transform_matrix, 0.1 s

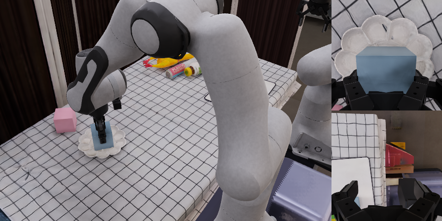R 170 -546 307, 0 0 -100, -100 -2 0, 85. L 566 247 50, 0 0 -100, -84 55 0, 64. Camera -173 759 840, 51 -60 -62, -76 -65 0
right matrix: 0.022 -1.000 0.001 0.170 -1.000 -0.022 0.004 -0.546 -0.004 -0.001 -1.000 0.307; gripper: 0.085
left matrix: -0.549 -0.836 -0.004 0.566 -0.836 0.549 -0.002 0.247 0.004 0.002 -1.000 0.050; gripper: 0.064

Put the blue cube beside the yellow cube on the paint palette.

left matrix: -0.549 -0.836 -0.003 0.567 -0.836 0.549 -0.003 0.247 0.004 0.001 -1.000 0.050; gripper: 0.029
